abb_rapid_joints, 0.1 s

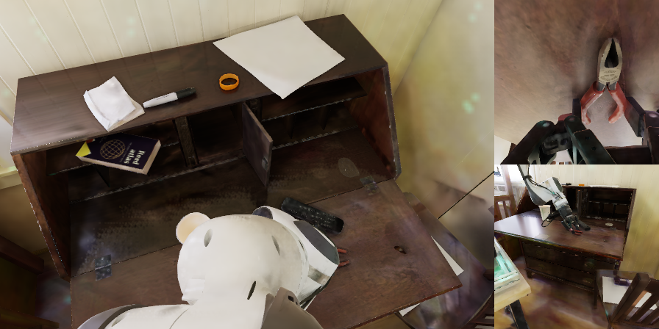R joints 49 29 -52 -140 -50 163 131, 493 -112 -3, 15 -57 -80, 98 20 4, 48. Camera 197 69 837, 55 9 -83, 15 -99 0
MoveAbsJ [49.1,29.2,-51.8,-140.3,-49.6,163.0,131.1], vmax, fine, tool0;
g_MoveTo 47.6;

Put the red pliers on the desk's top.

MoveAbsJ [52.2,21.4,-54.6,-141.3,-50.4,156.9,127.4], vmax, fine, tool0;
g_MoveTo 7.1;
